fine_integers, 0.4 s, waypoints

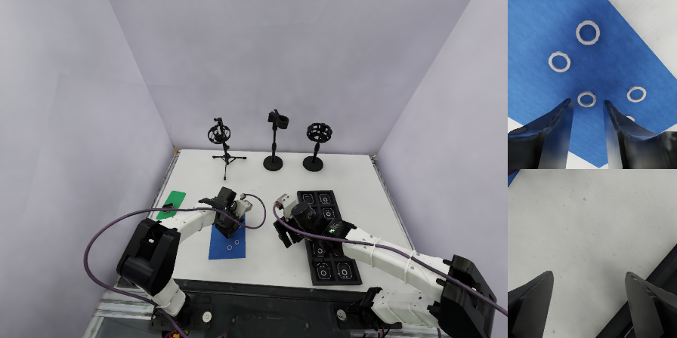R 249 -61 118, 54 43 -72, 63 -78 0, 63. L 286 166 24, 21 -23 -95, -69 -73 2, 26. Camera -77 43 832, 66 2 -75, 0 -100 -3
24916,-6077,11815,-25491,-9092,-10256,6322,28584,16600,2422,27651,-10972,4251,2619

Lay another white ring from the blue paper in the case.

24917,-6100,11799,-25489,-9096,-10260,6416,28480,16711,1405,27732,-11024,4166,2566
